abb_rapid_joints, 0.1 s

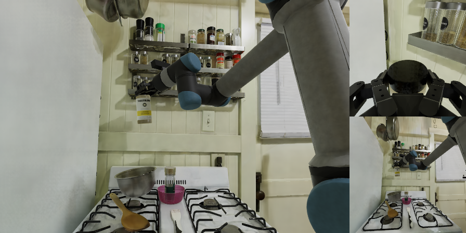R joints -170 -79 103 -189 -76 -8, 654 309 458, 88 39 -27, 43 -90 7, 61. Camera -163 500 294, 92 -39 8, -39 -92 2
MoveAbsJ [-170.2,-78.9,103.5,-188.5,-76.1,-8.3], vmax, fine, tool0;
g_MoveTo 61.1;

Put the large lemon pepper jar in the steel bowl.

MoveAbsJ [-167.8,-71.1,107.5,-197.9,-77.0,-9.7], vmax, fine, tool0;
g_MoveTo 21.0;
